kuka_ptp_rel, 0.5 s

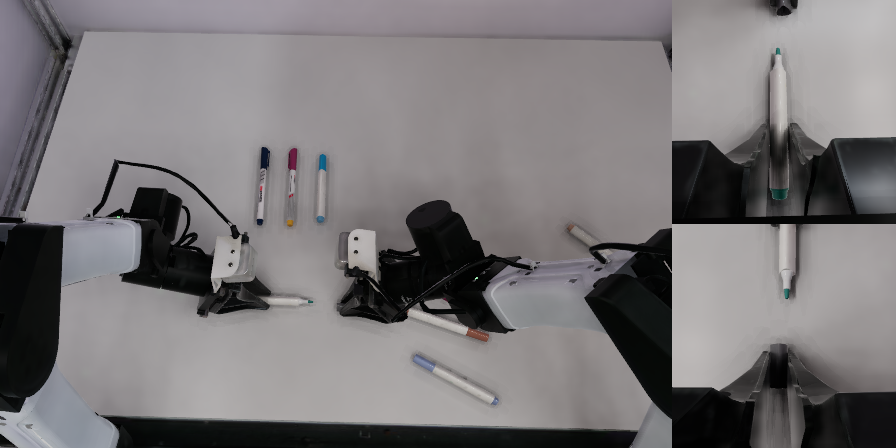R joints 39 109 44 24 -43 -28, 244 31 19, -1 88 -48, 100 -1 -3, 11. L joints -4 103 42 -26 64 86, 253 155 19, -3 -90 -43, -100 2 1, 12. Camera -21 40 780, 46 1 -89, 3 -100 0

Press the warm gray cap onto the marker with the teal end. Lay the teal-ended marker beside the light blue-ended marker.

R: PTP_REL {A1 1.50, A2 1.30, A3 1.59, A4 0.74, A5 1.29, A6 1.31}
R: GRIP(0.0)
L: GRIP(0.0)
